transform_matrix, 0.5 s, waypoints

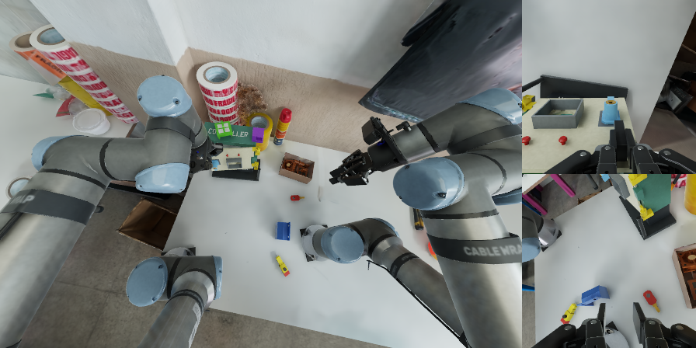R 203 -281 327, -3 55 -84, 76 -53 -37, 33. L 361 117 253, 17 -1 -99, 5 100 0, 14. Camera 69 6 762, 37 -13 -92, -15 -99 7
right matrix: 0.646 0.763 -0.028 0.203 0.648 -0.529 0.548 -0.281 0.403 -0.372 -0.836 0.327; gripper: 0.033
left matrix: -0.984 0.051 0.169 0.361 0.050 0.999 -0.007 0.117 -0.170 0.002 -0.986 0.253; gripper: 0.014

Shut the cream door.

left matrix: -0.959 0.229 0.169 0.393 0.225 0.973 -0.045 0.114 -0.175 -0.005 -0.985 0.253; gripper: 0.000
